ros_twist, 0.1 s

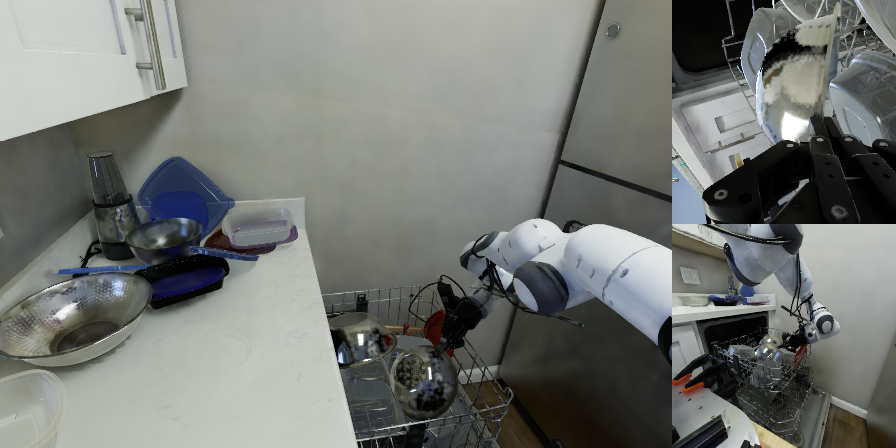R 548 20 -206, -39 85 -36, -3 -40 -91, 4. Camera -93 526 531, 87 -26 -42, -28 -96 1

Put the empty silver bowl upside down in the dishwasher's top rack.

twist: {linear: {x: -0.001, y: 0.002, z: -0.004}, angular: {x: 0.00, y: 0.00, z: 0.00}}
gripper: {position: 0.000}
